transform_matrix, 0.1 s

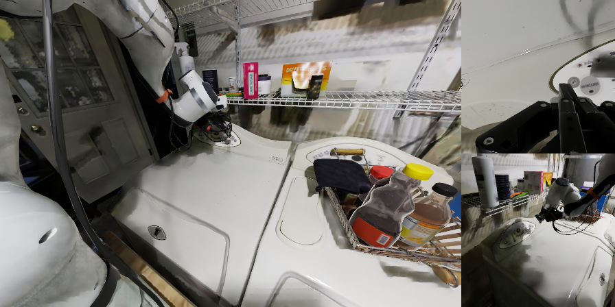R 674 48 134, 46 -21 -86, 40 92 -1, 1. Camera 62 -322 441, 74 44 -51, 48 -87 -6
matrix: -0.795 0.397 0.458 0.674 0.337 0.918 -0.210 0.048 -0.504 -0.013 -0.864 0.134; gripper: 0.001

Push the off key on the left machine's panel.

matrix: -0.742 0.430 0.513 0.715 0.351 0.903 -0.249 0.063 -0.571 -0.005 -0.821 0.123; gripper: 0.000
